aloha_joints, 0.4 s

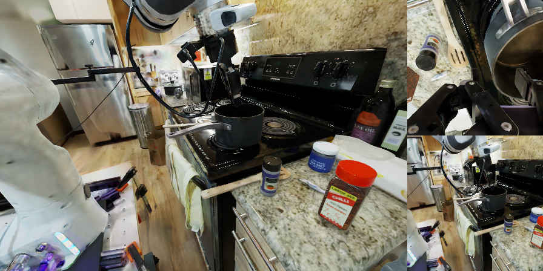R joints -6 -24 4 -150 0 143 23, 472 -23 241, 29 -5 -96, 39 92 7, 49. Camera 197 -389 356, 37 81 -45, 89 -44 -7
[-0.110, -0.427, 0.071, -2.610, 0.001, 2.491, 0.393, 0.55]

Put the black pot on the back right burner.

[-0.132, -0.392, 0.116, -2.607, -0.044, 2.537, 0.472, 0.55]
